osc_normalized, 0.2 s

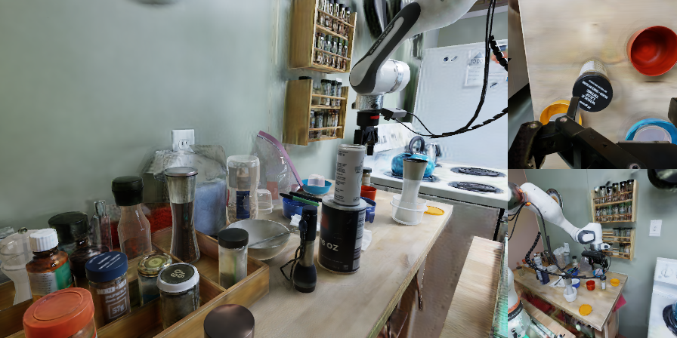R 487 -252 150, -2 -2 -100, 1 100 -2, 87. Camera 110 721 313, 68 -70 -22, -72 -70 2

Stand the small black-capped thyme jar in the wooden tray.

[0.004, -0.052, -0.013, 0.007, 0.006, -0.006, -1.00]
